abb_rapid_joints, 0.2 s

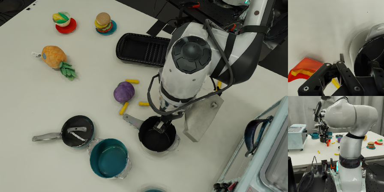R joints 15 50 4 -81 -6 133 102, 698 228 65, 3 -1 -100, 98 18 2, 39. Camera 890 335 665, -30 -34 -89, -74 68 -1
MoveAbsJ [15.1,50.2,4.2,-80.7,-5.9,132.6,101.6], vmax, fine, tool0;
g_MoveTo 39.0;

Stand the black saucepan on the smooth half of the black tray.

MoveAbsJ [14.9,49.5,4.3,-82.4,-5.9,134.8,101.6], vmax, fine, tool0;
g_MoveTo 0.0;
